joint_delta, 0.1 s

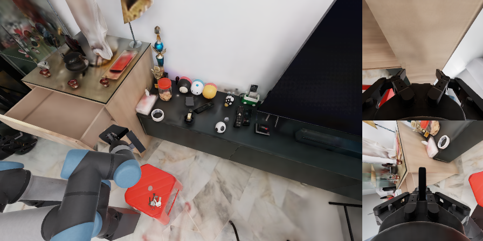R joints -247 -113 96 -36 -45 -52, 355 -293 503, 47 67 -58, -25 -52 -81, 14. L joints -162 -135 146 -18 -218 87, 255 266 346, 82 -57 7, -9 0 100, 85. Camera 174 -657 1122, 50 17 -85, 32 -95 0

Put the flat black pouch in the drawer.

R503446488571558531486
